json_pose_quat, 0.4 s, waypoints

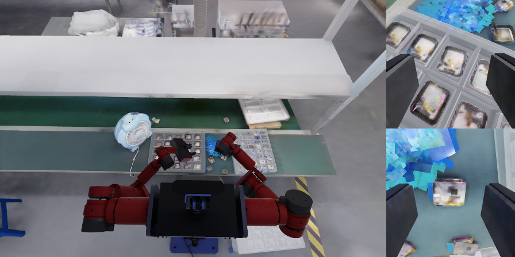R 406 -199 53, 2 -1 -100, -23 -97 0, 51. L 420 28 87, 32 -62 -71, -89 -46 0, 55. Camera -99 12 1324, 48 0 -88, 1 -100 0
{"right": {"position": [0.406, -0.199, 0.053], "rotation": [0.004, 0.993, -0.118, 0.013], "gripper": 0.051}, "left": {"position": [0.420, 0.028, 0.087], "rotation": [0.198, 0.791, -0.480, 0.325], "gripper": 0.055}}

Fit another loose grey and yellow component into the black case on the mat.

{"right": {"position": [0.396, -0.197, 0.049], "rotation": [0.002, 0.992, -0.126, -0.001], "gripper": 0.050}, "left": {"gripper": 0.056}}
